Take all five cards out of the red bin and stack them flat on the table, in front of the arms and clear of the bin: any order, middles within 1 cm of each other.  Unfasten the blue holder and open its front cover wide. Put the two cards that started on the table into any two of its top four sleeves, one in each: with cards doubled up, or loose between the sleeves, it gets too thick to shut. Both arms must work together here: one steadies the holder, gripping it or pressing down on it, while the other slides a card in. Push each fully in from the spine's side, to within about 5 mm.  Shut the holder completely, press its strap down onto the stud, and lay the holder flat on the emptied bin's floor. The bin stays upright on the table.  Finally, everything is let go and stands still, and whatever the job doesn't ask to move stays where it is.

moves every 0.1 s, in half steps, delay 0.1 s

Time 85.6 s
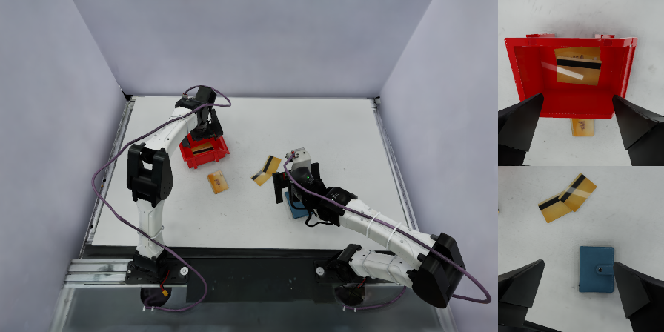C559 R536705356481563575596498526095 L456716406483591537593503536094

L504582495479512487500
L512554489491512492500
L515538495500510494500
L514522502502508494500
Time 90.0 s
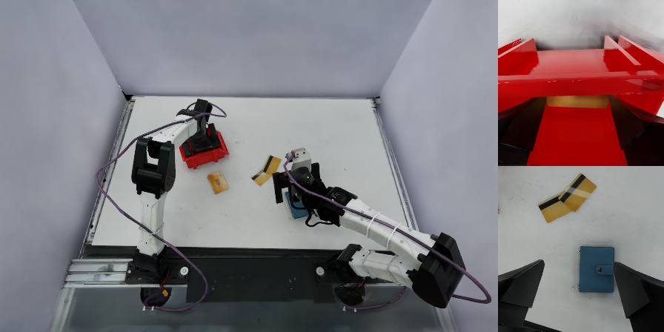C559 R536705356481563575596498526095 L455735406491596528595500531086

L498510499497500500493
L500494503497500500493
L502478507499500502504
L502442507
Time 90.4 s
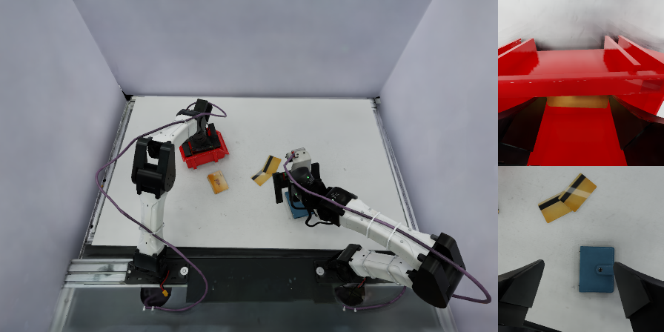C559 R536705356481563575596498526095 L455735406491596528595500531085

L503406508
L502380507502500501500
L501372498503500503490
L498374487503500505490
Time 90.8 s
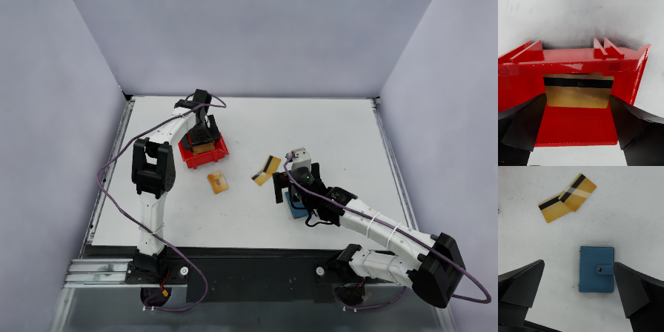C559 R536705356481563575596498526095 L456723409491595530595499531085

L497370482506500508504
L510396454505530507500
L524424423502560504500
L533448397499586504500
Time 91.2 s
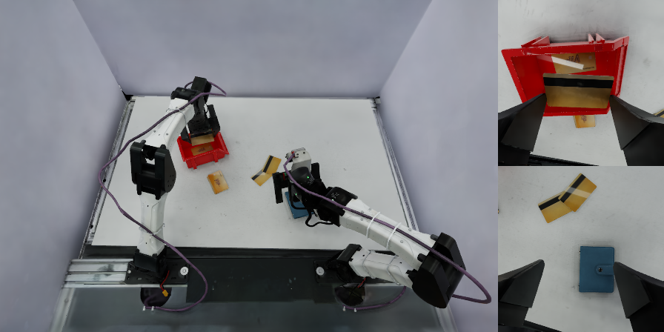C559 R536705356481563575596498526095 L456710407491594532596501527085

L543458397500600500500
L554464412504608495500
L556472419504610493500
L556488422501612493500
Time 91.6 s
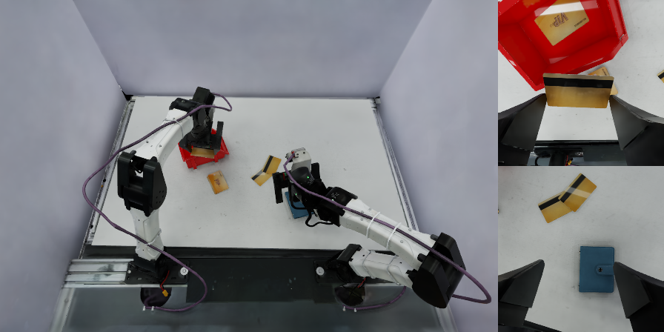C559 R536705356481563575596498526095 L461707390502596529599503483085

L555500420501612493500
L549526434501614493500
L544548445501614493500
L535566472504604493500
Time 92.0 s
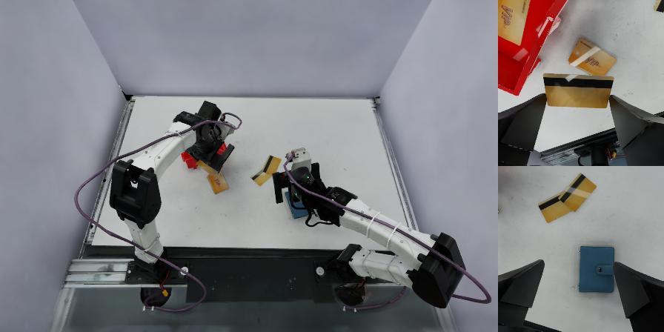C559 R536705356481563575596498526095 L467711377515597520578501437085

L528576489505592491500
L525572505506566490500
L525568511506542490500
L524560512503524490500
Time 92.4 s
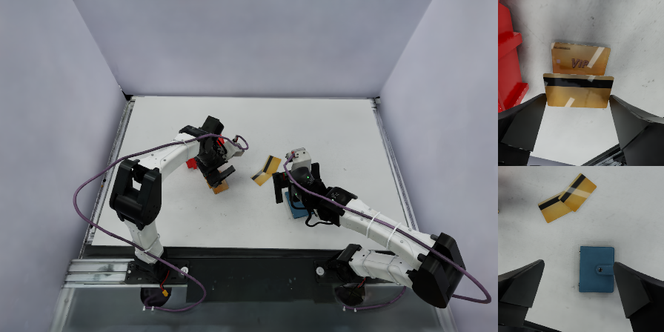C559 R536705356481563575596498526095 L468723373521597512548500412085

L521550510503514490500
L522528508501510490500
L520512507501508490500
L519504506499506492500
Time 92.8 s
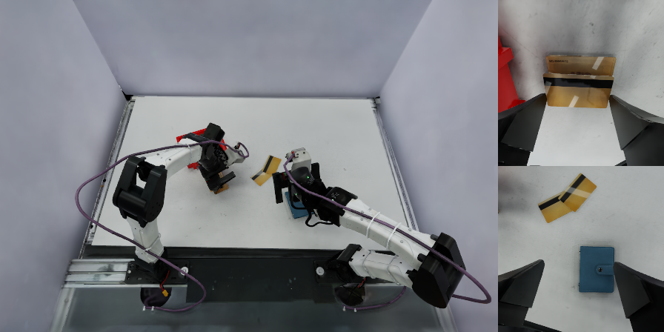C559 R536705356481563575596498526095 L469730374522597512543501410085

L517504501497506492500
L515504497497504492500
L514504496495504493500
L513502498497504495500
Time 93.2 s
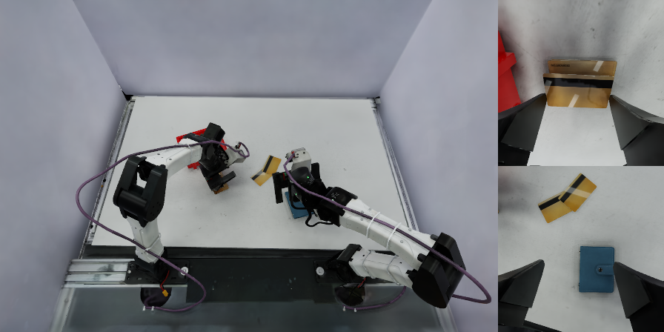C559 R536705356481563575596498526095 L470731375524596513542501409085

L508500499
L506498500
L504496501
L503494503
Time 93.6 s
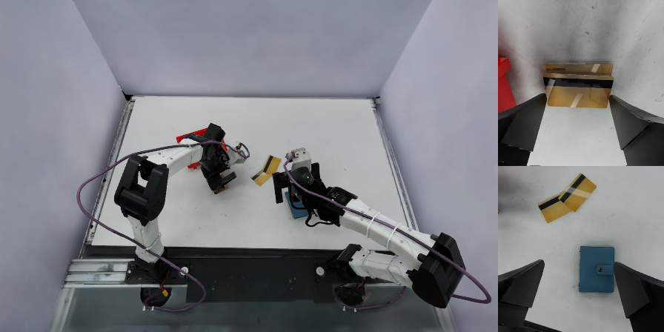C559 R536705356481563575596498526095 L471731374526596510541499409085

L500494503
L500494503
L500494503
L500494503
L500496503
L500496503
L500496503
L500496503
L500496503
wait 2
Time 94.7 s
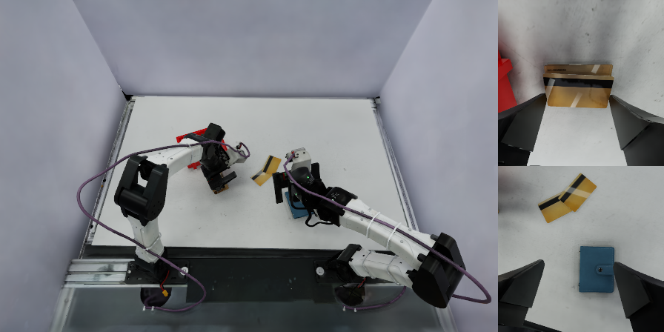C559 R536705356481563575596498526095 L471731375526596511540499409085

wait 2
L500504500500496500500
L500508500500494500500
L500512500500490500500
L500516500500488500500
L499516502500488500500
L496516499499490502500
L495516496499492502500
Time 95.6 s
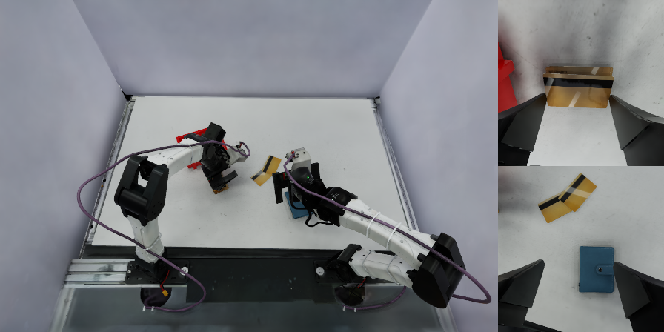C559 R536705356481563575596498526095 L472731375527596512542499409085

L494516495499494502500
L494516495499494502514
L494518495497494503509
L492518494497494503508
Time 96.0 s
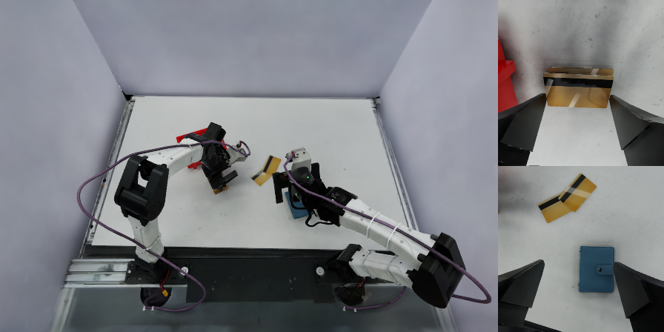C559 R536705356481563575596498526095 L472731376527595513543500410090

L492516494
L495496493
L497476497
L497444500500490500500
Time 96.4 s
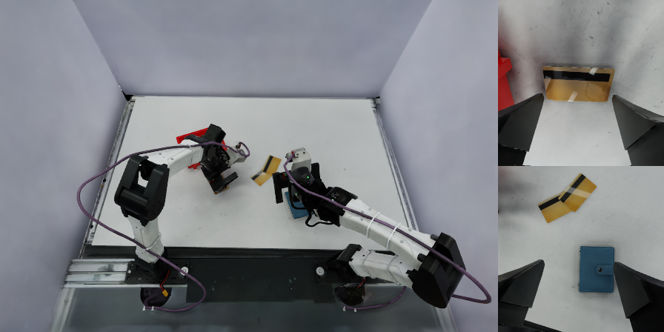C559 R536705356481563575596498526095 L471732375526596513545499411093

L499414502501480498500
L499384510505454494500
L500364513511434491500
L492360519515418489500
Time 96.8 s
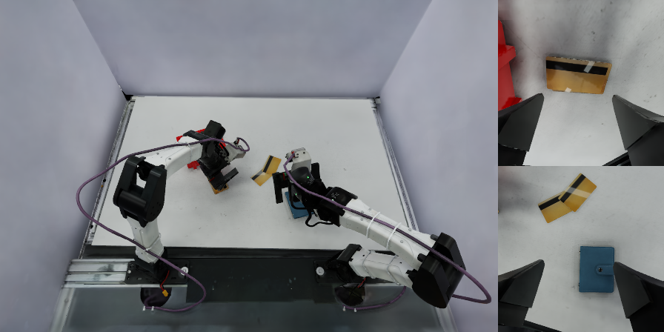C559 R536705356481563575596498526095 L471726375524596514555498417093

L486366525513410490500
L475394547513406490476
L467418566514404493476
L458450580512402495482
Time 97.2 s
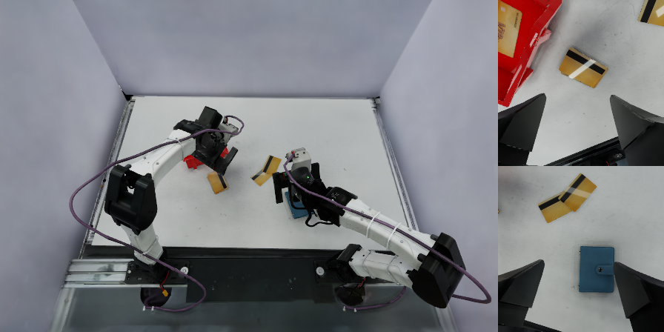C559 R536705356481563575596498526095 L471710379520594529583500444079

L448474592513400498500
L445496598513398500500
L445502598514400502500
L451494595517408501500
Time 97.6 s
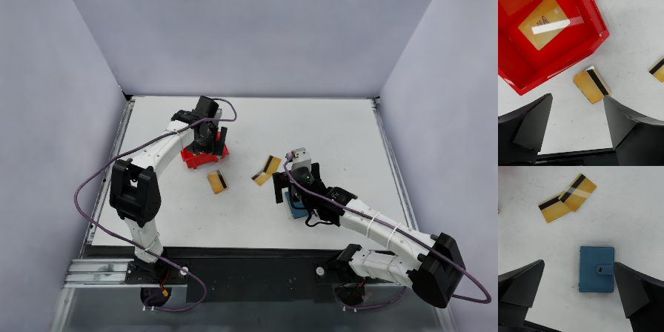C559 R536705356481563575596498526095 L465709390505592539599501487070

L453484589519416503500
L457480572516430503500
L460480556515442505500
L467482532509462505500
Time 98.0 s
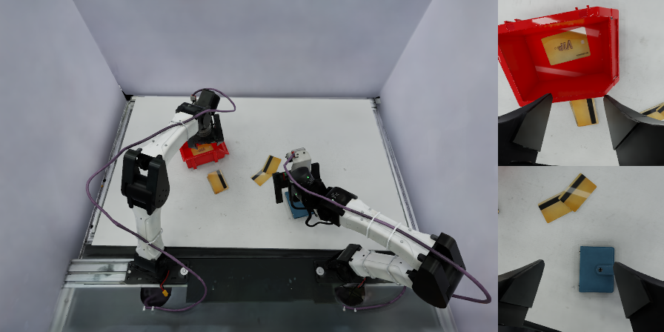C559 R536705356481563575596498526095 L462711401489590543597501523070

L470480519506476505500
L474478512506486505500
L477476512506490505500
L478478513506492505500
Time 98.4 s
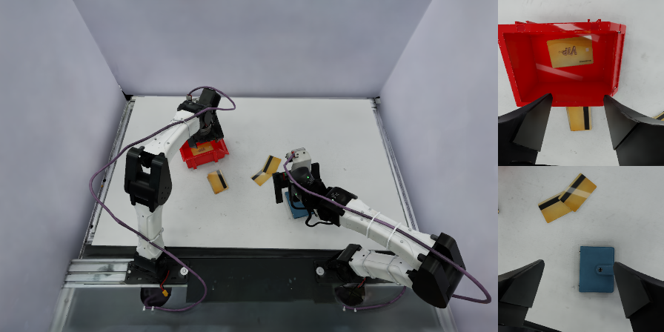C559 R536705356481563575596498526095 L460711403484589543594501533070

L478478513505494504500
L482480511505494504500
L488486508
L493496502
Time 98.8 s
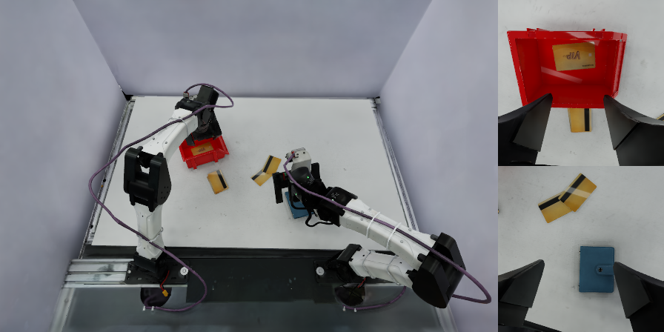C559 R536705356481563575596498526095 L458709404482588544593501536070

hold
hold
hold
hold
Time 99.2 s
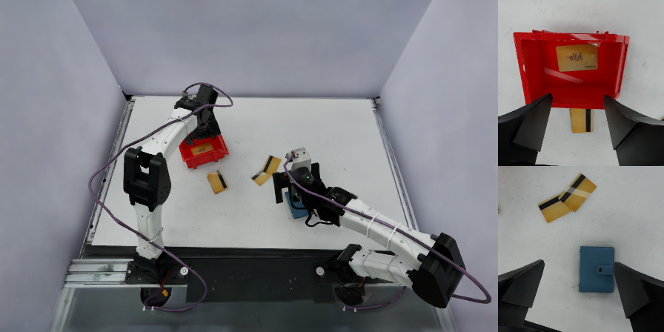C559 R536705356481563575596498526095 L457708404481588544593502537070

L495512512497500497524
L489520522493496496524
L481544531485494493518
L476566535479490490500
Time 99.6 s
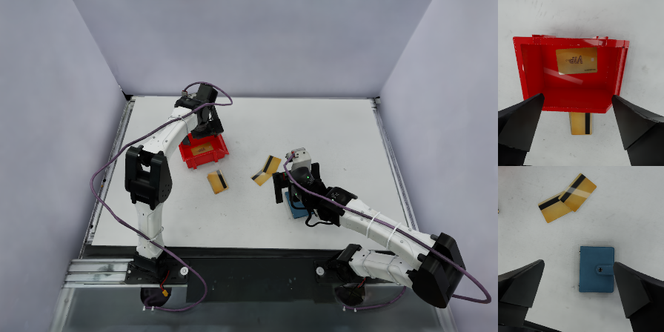C559 R536705356481563575596498526095 L456709407480588543592502538093

L483584517476492488500
L495592503478494486500
L509582492485498487500
L518570491493500489500
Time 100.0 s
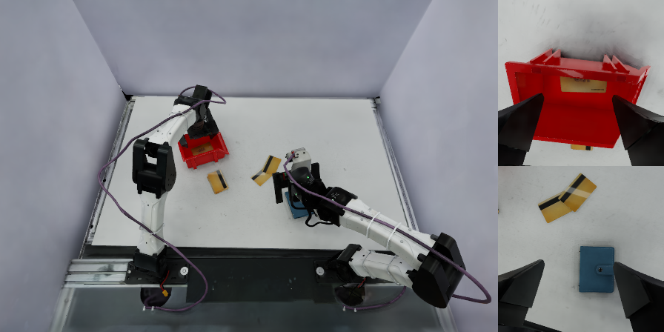C559 R536705356481563575596498526095 L451722411479592533590505544093

L516560493498502490500
L515556495498502490500
L515538497499502492500
L515528497499502492500
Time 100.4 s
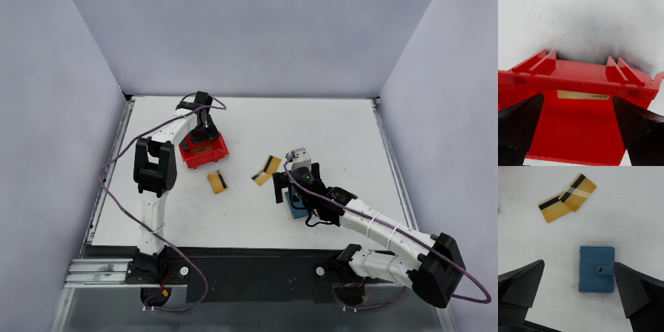C559 R536705356481563575596498526095 L452728411480593531590504544093

L514524493498502493500
L512524489495502493500
L510524488495502493500
L512524486495502493500
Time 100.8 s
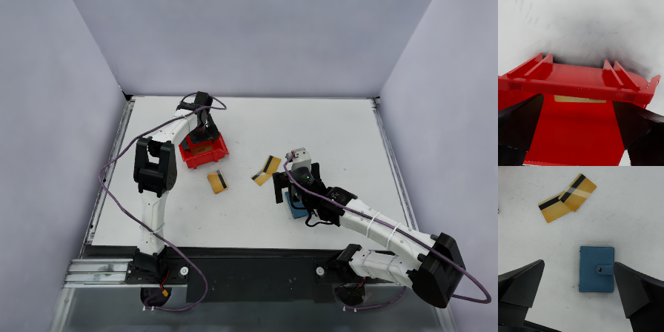C559 R536705356481563575596498526095 L452729412481592533590503544093

L510520488495502493500
L508510494
L507500501
hold
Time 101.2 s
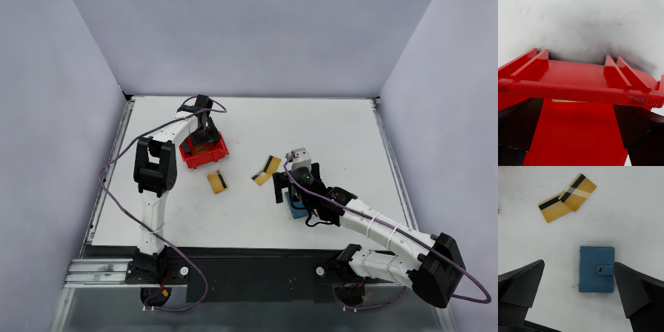C559 R536705356481563575596498526095 L453732410483594531590502543093

hold
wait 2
L498508499
L498518499
L497524495
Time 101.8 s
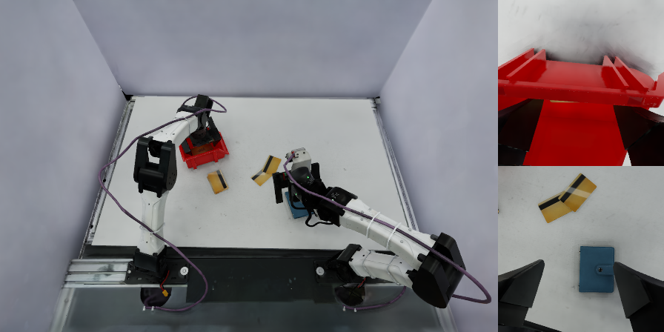C559 R536705356481563575596498526095 L453732410484594531590501543093

L497526492
L498518496
L497512497
L498510496
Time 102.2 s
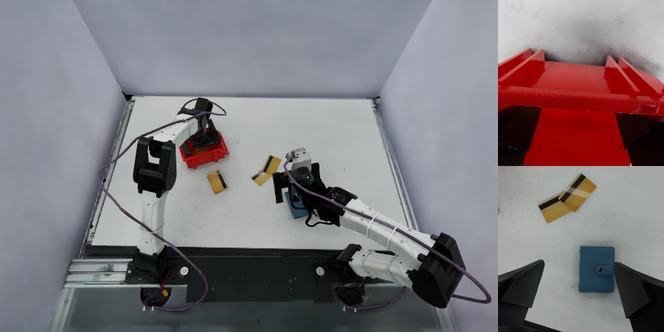C559 R536705356481563575596498526095 L453734410485594531590500543093

L498510496
L497510495
L497510495
L497510495
L498510496
L498510496499500502493
L498510496499500502493
L497510495499500502489
L497510495497500503494
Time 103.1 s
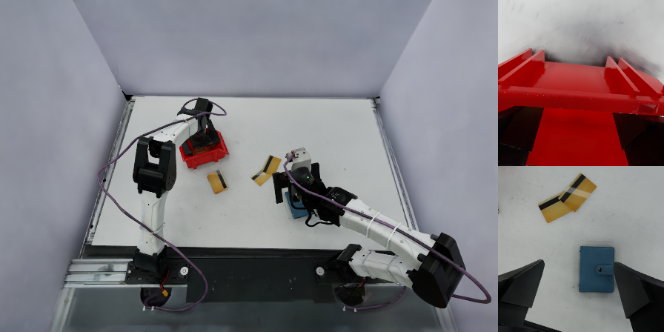C559 R536705356481563575596498526095 L453734410484593532590500543087

L498512493497500503492
L498510493497500503494
L498494499497500503494
L500478503497500503494
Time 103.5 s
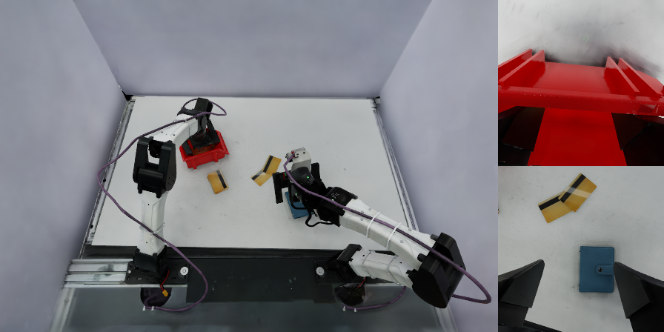C559 R536705356481563575596498526095 L453734410484593532590500543084

L503442500499500502504
L504406498
L507376498503500503500
L508358494507500504500
L505352485510500506500
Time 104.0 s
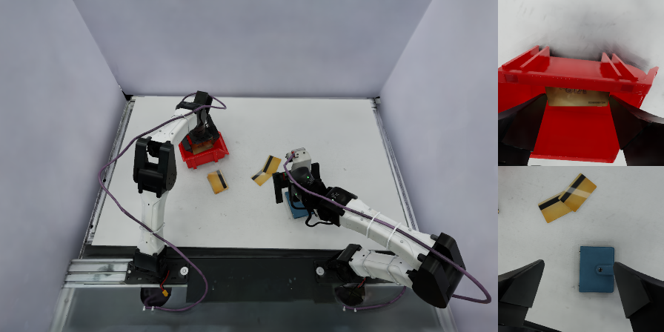C559 R536705356481563575596498526095 L454726411484594531590501544084

L503344479513500509500
L513366454512528508500
L520392433512556505500
L527422410507582504500
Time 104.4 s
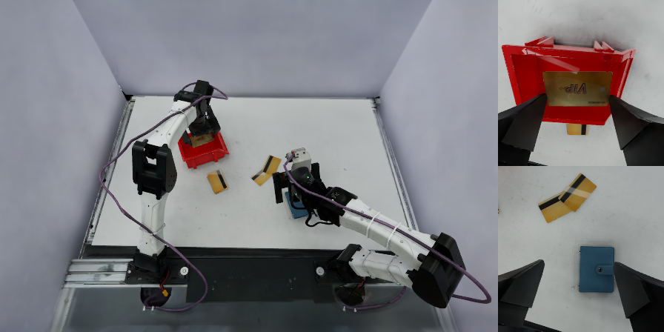C559 R536705356481563575596498526095 L456713408484593533592501540084

L537444411506598500500
L547456427508606497500
L551464431508610497500
L554470430508612497500
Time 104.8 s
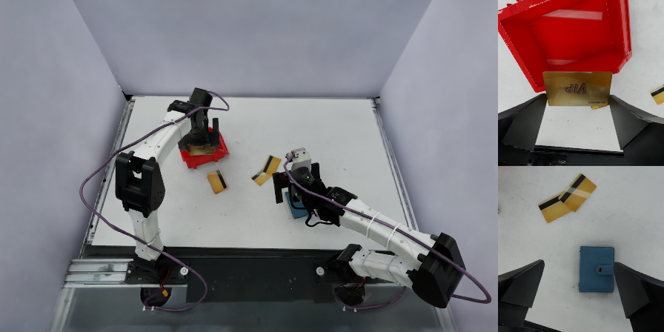C559 R536705356481563575596498526095 L459708392498594534600502501084

L554470430508612497500
L551484433510612495500
L550498435508612494500
L541524448507614495500
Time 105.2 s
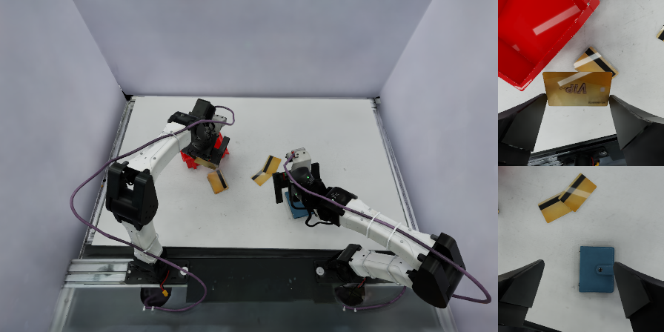C559 R536705356481563575596498526095 L465709380515595528589500454084

L537542463508614494500
L529556485509598492500
L524566497509582492500
L523562509511556491500
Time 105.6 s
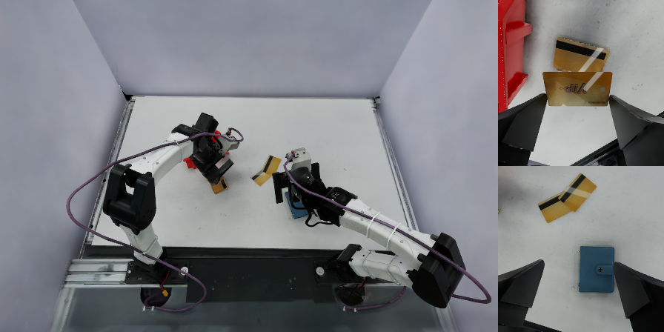C559 R536705356481563575596498526095 L468718373526595516558498419084

L522564514509538492500
L520550514509524492500
L518534516509516492500
L518514516508512491500
